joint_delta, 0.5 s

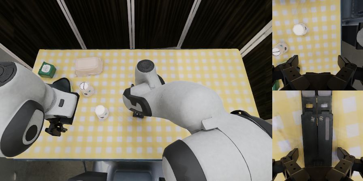R joints 17 32 5 -119 -5 151 -11, 540 -30 21, 0 0 -100, -14 -99 0, 85. L joints 1 -40 -1 -154 1 112 46, 324 250 302, -3 2 -100, -100 3 3, 85. Camera 224 -20 867, 37 4 -93, 7 -100 -1

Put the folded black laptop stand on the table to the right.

R500500500500499500503433
